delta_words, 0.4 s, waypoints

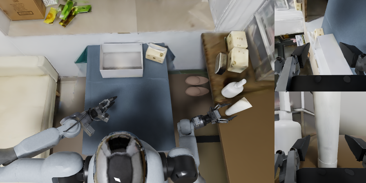R 571 1080 282, 92 -25 30, 30 -1 -95, 74. L -123 1063 335, 69 37 62, -31 93 -21, 64. Camera 1258, 1 94 34, 100 -1 0

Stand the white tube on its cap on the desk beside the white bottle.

R left 45 up 3 near 15 tipaway 0 open 1 L right 0 open 1
